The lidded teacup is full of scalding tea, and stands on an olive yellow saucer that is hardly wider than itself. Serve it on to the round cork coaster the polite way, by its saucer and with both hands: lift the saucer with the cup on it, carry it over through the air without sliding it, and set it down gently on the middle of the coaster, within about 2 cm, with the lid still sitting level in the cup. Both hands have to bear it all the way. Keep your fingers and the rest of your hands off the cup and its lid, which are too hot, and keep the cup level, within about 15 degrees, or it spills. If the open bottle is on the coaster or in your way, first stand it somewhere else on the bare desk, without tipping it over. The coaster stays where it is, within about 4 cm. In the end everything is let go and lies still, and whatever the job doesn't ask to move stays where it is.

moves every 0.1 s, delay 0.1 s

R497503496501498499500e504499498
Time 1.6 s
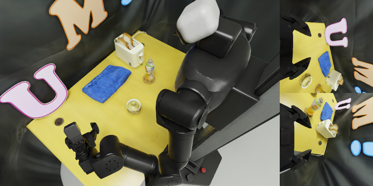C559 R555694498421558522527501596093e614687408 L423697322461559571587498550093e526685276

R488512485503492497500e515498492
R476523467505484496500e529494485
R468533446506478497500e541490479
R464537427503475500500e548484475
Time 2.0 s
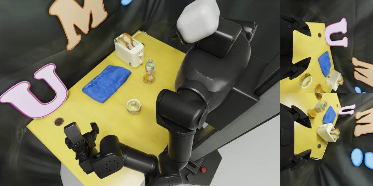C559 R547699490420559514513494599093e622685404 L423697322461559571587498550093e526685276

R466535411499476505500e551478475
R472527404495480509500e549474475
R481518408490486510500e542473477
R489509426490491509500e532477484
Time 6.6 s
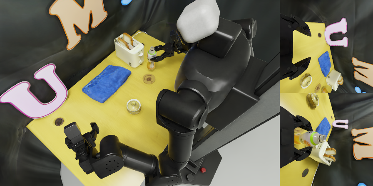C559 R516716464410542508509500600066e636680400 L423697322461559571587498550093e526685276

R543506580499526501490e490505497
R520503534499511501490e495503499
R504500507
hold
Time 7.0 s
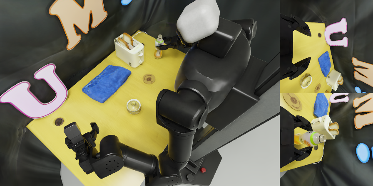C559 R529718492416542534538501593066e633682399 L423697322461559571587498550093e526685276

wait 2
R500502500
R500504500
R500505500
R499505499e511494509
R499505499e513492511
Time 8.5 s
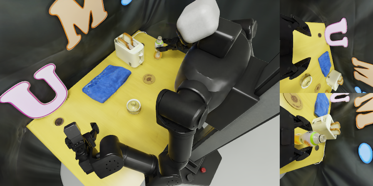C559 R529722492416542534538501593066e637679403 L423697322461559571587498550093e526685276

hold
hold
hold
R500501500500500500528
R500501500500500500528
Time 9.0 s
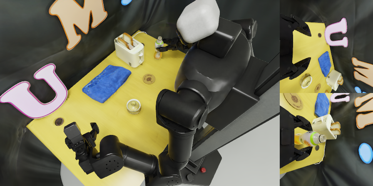C559 R529722492416542534538501593067e637679403 L423697322461559571587498550093e526685276

R500501500500500500524
R500501500500500500511
hold
hold
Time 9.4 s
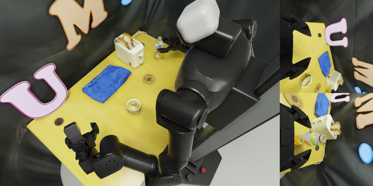C559 R529722492416542534538501593093e638679403 L423697322461559571587498550093e526685276

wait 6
R505498498e504498497
R519494494499501501500e513493489
R537488488e525485478
R552483484499502501500e533476469
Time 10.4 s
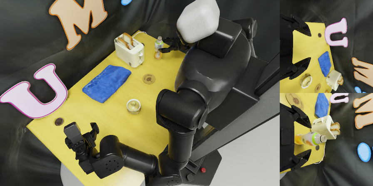C559 R533720490415541534538502592093e641676400 L423697322461559571587498550093e526685276

R559477481e537469466
R559474479500500498500e536463466
R551472479501499497500e532462470
R539475482502499498500e525466476
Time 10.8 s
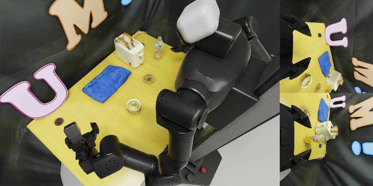C559 R554711482415541535539503592093e653665388 L423697322461559571587498550093e526685276

R524484488e515477485
R511495494e506490494
R503498498
hold
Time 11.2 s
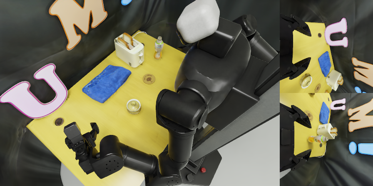C559 R562705478416541535538501592093e659658383 L423697322461559571587498550093e526685276

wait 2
R497502498499499500500e500501502
R487509493499497501500e496507504
R473518484498493504500e489516507
R458527474496489506500e483524511
R446534463496486506500e477529514
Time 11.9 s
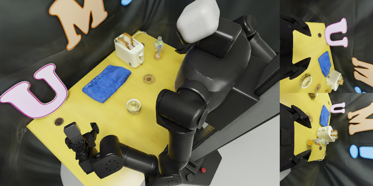C559 R556710474412539528532503595093e656661384 L423697322461559571587498550093e526685276

R434536450496481507500e472532517
R427537436496477507500e467533519
R425535424497474506500e464532521
R428531412499471505500e462529522
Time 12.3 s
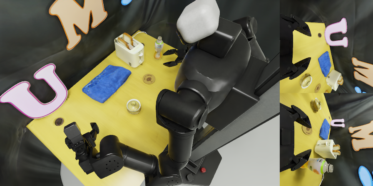C559 R530725452405532500504509599093e645673391 L423697322461559571587498550093e526685276

R436528406501468504500e461525523
R448525404502467504500e461521523
R463522410503469503500e464517522
R478521419504471501500e468512519
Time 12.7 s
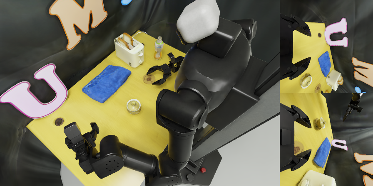C559 R507736415413528460460506592093e631682399 L423697322461559571587498550093e526685276

R489519434505475500500e473509516
R495515453504481500500e480506512
R499509473503489500500e488503508
R499504490502496500500e495501504
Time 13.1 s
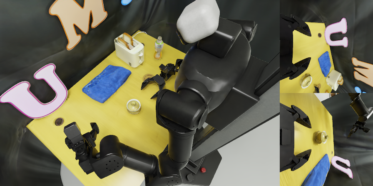C559 R503743390429530437434501575093e621686405 L423697322461559571587498550093e526685276

R500502498
hold
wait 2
L500501502e500500500
L501505506500503500500e499500499
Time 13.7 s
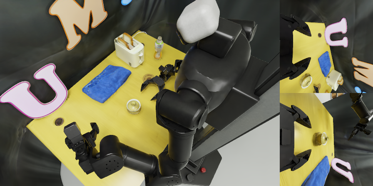C559 R503743389430531436432501574093e621686405 L423697322461559570587498550093e526685276

L504511514500507500500e498499498
L506518519500511499500e497499497
L509523524500514499500e496498496
L512527529500515499500e495498496
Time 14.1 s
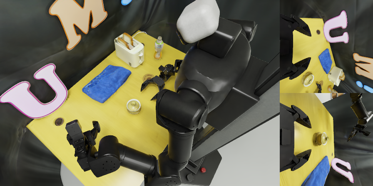C559 R503744389430531436432501574093e621686405 L424701328469559575592498540093e525684275

L516531532501517499500e496498495
L522534533502519499500e495497494
L526536532502519499500e495497494
L531537531503519498500e495497494
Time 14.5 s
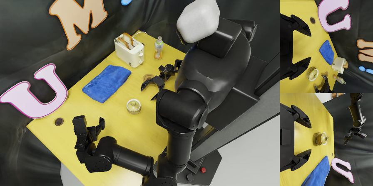C559 R503744389430531436432501574093e621686405 L431712341488556582599498516093e523683273

L535537528505518498500e495496494
L538537524506517498500e496496493
L541536519506516498500e496496493
L542533514506515498500e495496493
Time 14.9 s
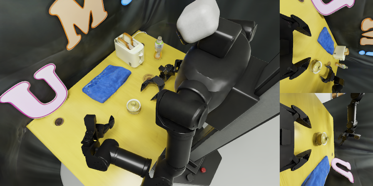C559 R503744389430531436432501574093e621686405 L445725353510549586599497490093e521682271

L542531508506513498500e495496494
L541529503506511498500e496496494
L539527498506509497500e496496494
L536524494505508498500e496496494
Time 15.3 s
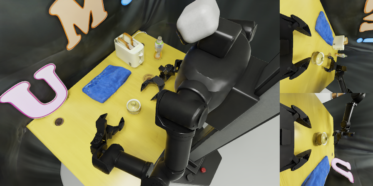C559 R503744389430531436432501574093e621686405 L461735357526540588596498472093e519680269

L532521491504506498500e497496495
L528517490503505499500e497497495
L523515489503504499500e498497496
L518511490502503499500e498498497
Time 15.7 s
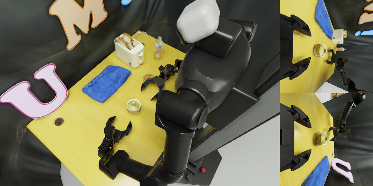C559 R503744389430531436432501574093e621686405 L472742354534533588593500464093e518679267

L513509492e499498497
L508504495501501500500e499499498
L504503497e499499499
L502502499
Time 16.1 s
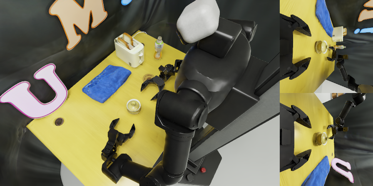C559 R503744389430531436432501574093e621686405 L477745351536531588593500462093e517679266

hold
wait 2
R497502498500500500495 L501502504500500500494
R495505495500500500495 L502504508500500500494
R492506492499500500484 L504506511500500500484
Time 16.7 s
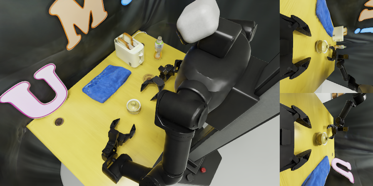C559 R503744389430531436432500574092e620686406 L477745352536532588593500462090e517679267

R492507491499500500487e492501506 L505507513500500500487
R491507491500500500490e492501508 L505508513500500500491
R496505493 L503505509
R495505493500499500488 L504504508500500499488
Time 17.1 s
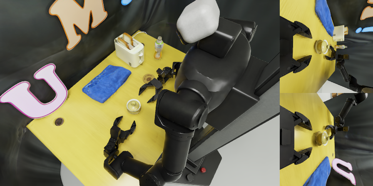C559 R500747386430531436433501574078e617687407 L479748356536532588592500462076e517680269

R493506493499500500489 L504505510500500499489
R492506492499500500491 L505506511500500500491
R494505493e494500508 L504506510
R494504494500500500494e495499510 L503505509501500500493
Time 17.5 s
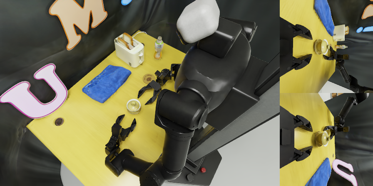C559 R497749383430531435432501574067e614687407 L480750360536532588592500462066e518682271

R496504494501499500494 L503504508501500499494
R495503494500500500495 L503503508500500499495
R495503495 L504503507
R496502495 L503502506
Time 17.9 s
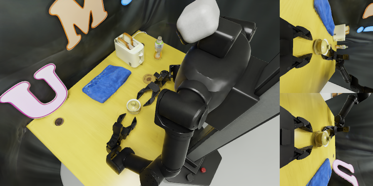C559 R495751381430531436432501574061e612687409 L481752362536531588592499462060e517683273

R496501496e496499507 L502501506
R496500496e496499509 L502501506
R497501496 L503501506
R497501495 L503501506
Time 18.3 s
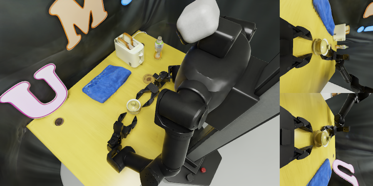C559 R494752380430531436433501574061e611687410 L482752364536531588592499462060e518683274

R496501496 L502501506
R496500496 L502500506
R496500496e496499506 L502500505
R496500496e496499507 L503500505
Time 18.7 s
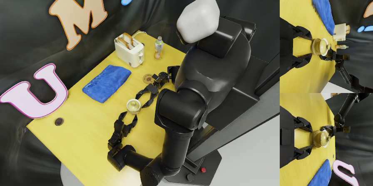C559 R492752378430531436433501574061e610688410 L483752366536531588592499462060e518683275

R497501497 L503501505
R497500497 L503500505
R497500497 L502500505
R497499496 L502499505
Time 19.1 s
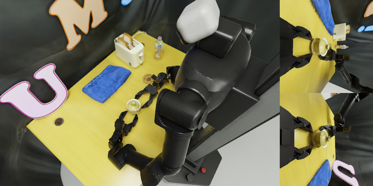C559 R491752377430531436432501574061e609687412 L483752367536531588592499462060e518684275

R497499497 L502500505
R498499498e497499505 L501500503
R498499499e497499505 L501500502
hold
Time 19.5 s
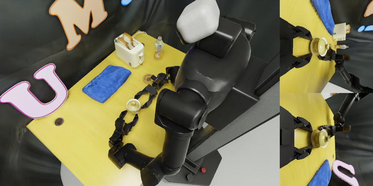C559 R490752377430531436433501574061e608687412 L484752368536531588592499462060e519684276

hold
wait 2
R500498499 L500498501
R500496499 L500496500
R500491499 L500491500
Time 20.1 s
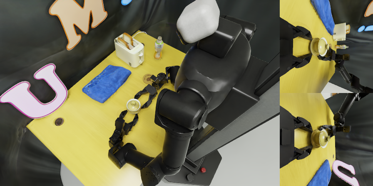C559 R490752377430531436433501574061e609687413 L484752369536531588592499462060e519684276

R501487498 L500487499
R501485498 L499485499
R501486498 L499486499
R501492498 L499492499
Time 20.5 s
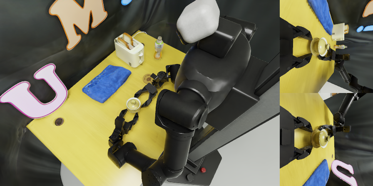C559 R490747377430531436433501574061e611687414 L484748369537531588592499462060e520683273

R501497499 L499497499
hold
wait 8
R502497504 L502497505
R504495510 L505495510
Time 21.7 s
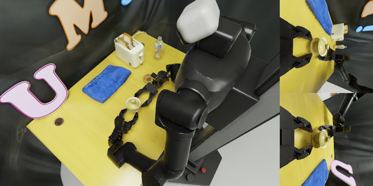C559 R491746377430531436432501574061e612686414 L484746369536531588593499462060e521682272

R505495513 L507494514
R504497511500501500500 L507496512
R504498511 L507497512500502500500
R505498512500502500500 L508497513
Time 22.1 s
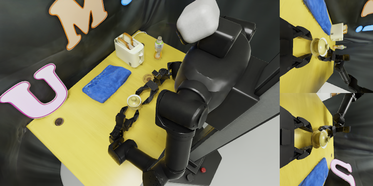C559 R493744381430531436433501574061e614685416 L485745373536532588592499462060e522682272

R505497515 L507495517
R505497516 L507495517501502500500
R505497516500501500500 L507495517
R505497515 L507495516
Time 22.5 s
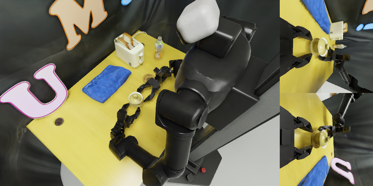C559 R495743386429531437434501575061e617684418 L488744378538532587592499460060e522683273

R505498513501502500500 L507496514
R505499513 L507497514501502500500
R505500514 L507498516
R505500516500502500500 L507498517
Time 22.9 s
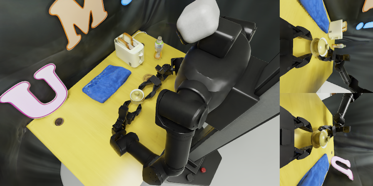C559 R497742390428531438435501576061e619683419 L490743383539532587591500459060e522684275

R506500516 L508498517500502500500
R506501515 L508498517
R506501516 L507497517
R505501514500502500500 L507497515
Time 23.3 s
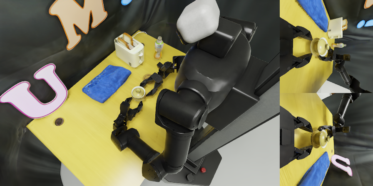C559 R500742396427531439436501577061e621682421 L492743388540532586591500458060e522685278

R505500514 L506497515501502500500
R506501514 L507498516
R506502516 L507499517
R506502516500502500500 L508499516500502499500
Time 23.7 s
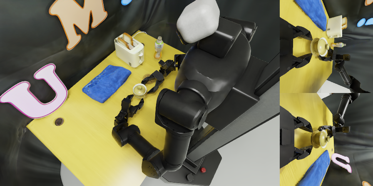C559 R502741401426530440437501578061e622681422 L494743393541532585590500456060e522686281

R505501516 L507499516e492501506
R506501515 L507499517e492501506
R506502513501501499500 L507500513
R505501513 L507500513500502500500
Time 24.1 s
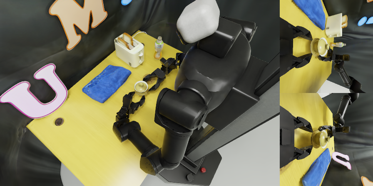C559 R504742406425530441438501579061e624680424 L497742399543532585589499455060e520687283

R505500514500502500500 L508499515
R505500516 L508499517
R507502516 L508499517501502500500
R506502516501502499500 L507499517e490501508
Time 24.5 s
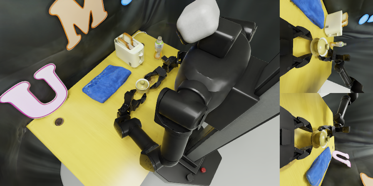C559 R507742411424530442439501579061e625679425 L499743404544532584589499454060e519687286

R505501516 L507499517e489500507
R505501512 L507500513
R505501512 L508500513500502500500
R505502514500502500500 L507500515
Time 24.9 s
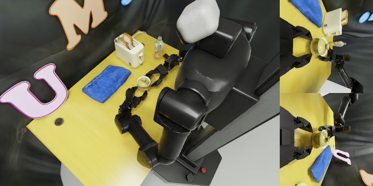C559 R509742416424531443440501580061e626678426 L501743409545532584588500453060e517688289

R505501516 L507499517500502500500
R506501516 L508500516e491500510
R506502516 L508499516500502500500e490500509
R505502515500501500500 L508500515
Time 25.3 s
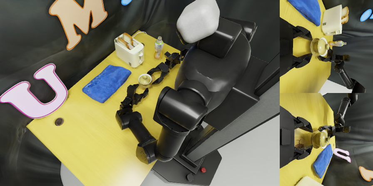C559 R512742421423531444442501581061e626677427 L503743415546532583588499452060e516688293

R504501515 L507500514
R504502515501502500500 L508501514501502500500
R504502515 L507502514e491499511
R504502515 L507502514e489499510
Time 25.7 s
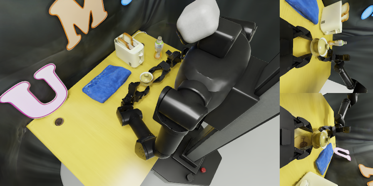C559 R514743426422531445443501582061e626677428 L506744419547531582587500450060e514688296

R504503513500501500500 L507502512
R503502512 L506502511500502500500
R502502512 L505501510
R501501511500502500500 L505500510
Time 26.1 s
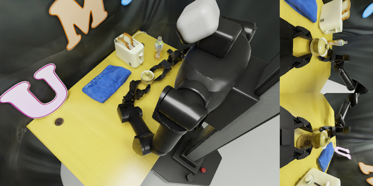C559 R516744430422531446443501582061e625677429 L507745424548531582586500449060e511688300

R501501511 L505501509e491498506
R501501510 L505501508e490498506
R501502507 L504501506500502501500
R500500506 L503501505
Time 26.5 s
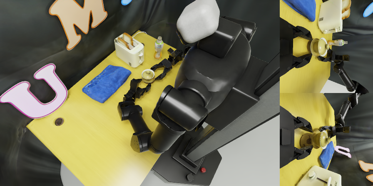C559 R517745433421531446444501583061e624677429 L509745426549531582586500449060e509688302

R500500507 L503501505
R500500507 L504501505
R500501507501502500500 L504500506500502500500e492498505
R499501507 L504501506e490497505
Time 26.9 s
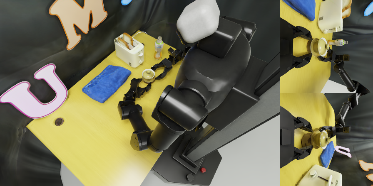C559 R518745434421531447444501583061e624677430 L509746428549531581586499449060e509688304

R501502506 L503501505
R501502505 L503502504
R500501506 L503501505
R500501507 L503501506
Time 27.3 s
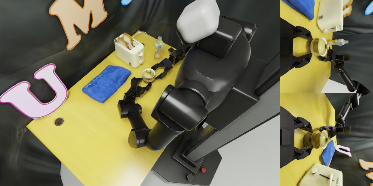C559 R519746436421531448445501584061e623677430 L510747429550531581585500448060e506687305

R500501507 L504501506
R499501507 L503501506e492497505
R499500506 L503500505e491497504
R499500504 L503500502
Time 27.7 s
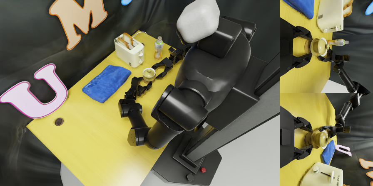C559 R519747438421531448445501584061e622677430 L511747431550531581585499448060e506687307

R499499502 L502500501
R498499502
R498499502
R498500502
R499500502
R499500502
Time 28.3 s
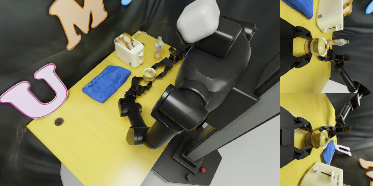C559 R519747438421531448445501584061e622677430 L511747432550531581585500447060e505686307

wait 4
R499501500 L500502500
R499503500 L499504500
R499504499 L499505500
R499505499 L499504500
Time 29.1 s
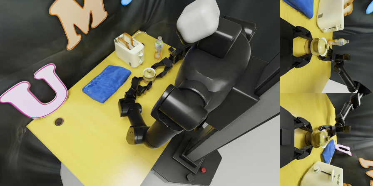C559 R519747439420531448446501584061e621678430 L511748432550531581585500447060e504686308

R499505499 L499504500
R500505499 L499504500e493497504
R500505498 L500505500e492497504
R500505497 L499506499
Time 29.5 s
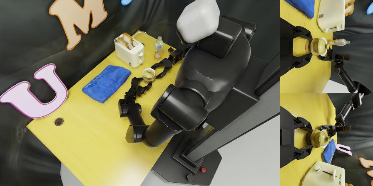C559 R518749439420531449446500584061e619679430 L511749432550531581585499447060e504686309

R500504497 L499505499
R500503498 L499503500
R500504499 L500503500
R500503499 L500502500
